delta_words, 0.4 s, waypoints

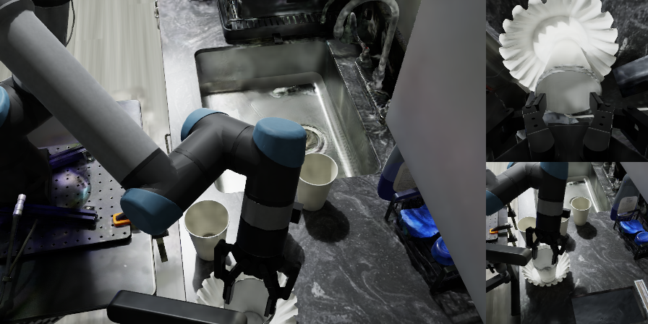R 10 772 357, -15 88 -45, 95 0 -32, 58. Camera 902, 0 77 64, 100 0 0

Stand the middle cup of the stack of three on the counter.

R up 2 tipaway 0 open 1
